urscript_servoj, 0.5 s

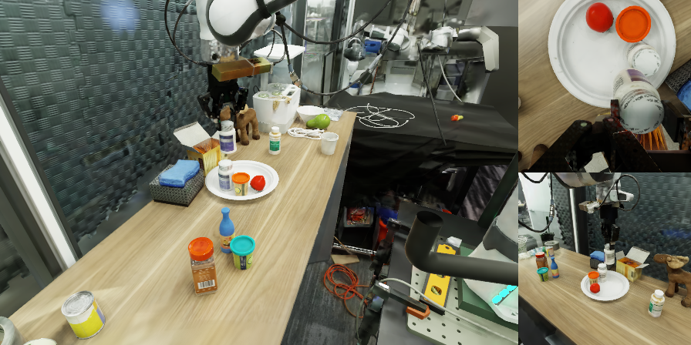R joints -6 27 10 -90 -8 116 31, 685 11 185, 0 -4 -100, 42 91 -3, 39. Camera 246 588 470, 43 -74 -52, -86 -50 0
servoj([-0.1085, 0.4741, 0.1672, -1.5636, -0.1368, 2.0275, 0.5365])
rq_move(133)

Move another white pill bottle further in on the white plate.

servoj([-0.1392, 0.5232, 0.1653, -1.5036, -0.1036, 2.0204, 0.5194])
rq_move(254)
